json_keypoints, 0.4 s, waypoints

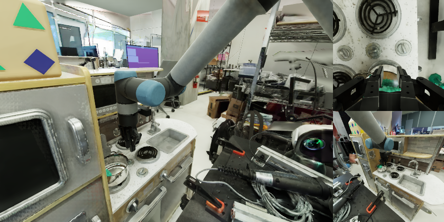R 643 123 137, -1 0 -100, -100 4 1, 26. Camera 229 398 484, 59 -72 -36, -76 -65 4
{"arm": {"points": [643.5, 123.5, 257.4, 665.6, 122.5, 137.3, 620.1, 124.4, 137.5]}}

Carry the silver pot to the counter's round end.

{"arm": {"points": [680.2, 144.1, 298.5, 698.7, 131.7, 178.4, 660.6, 156.8, 178.6]}}
